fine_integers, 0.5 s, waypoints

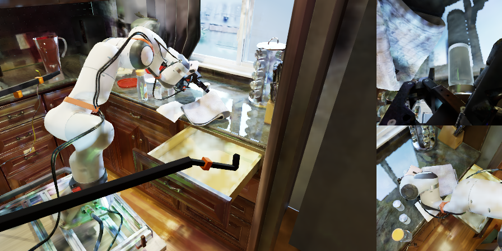R 822 191 59, 65 -25 -72, 34 94 -2, 77. Camera -223 -762 639, 59 62 -51, 73 -69 0
82187,19103,5879,4067,23413,-1929,7732

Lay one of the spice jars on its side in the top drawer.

83788,19343,5569,4061,23157,-1719,3695
